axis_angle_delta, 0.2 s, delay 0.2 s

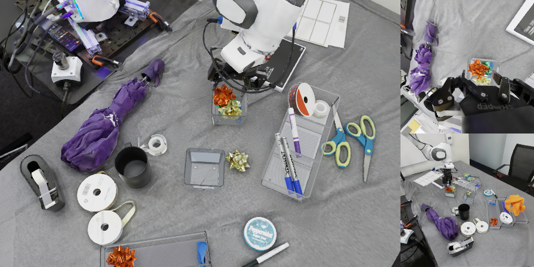R 539 10 98, -21 -18 -96, 76 59 -28, 78. Camera 832 -431 847, -31 34 -89, 75 66 0

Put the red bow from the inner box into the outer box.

position: -0.4 -0.1 -1.5; rotation: 0.77 -0.62 -0.16 2.0; gripper: 3.8
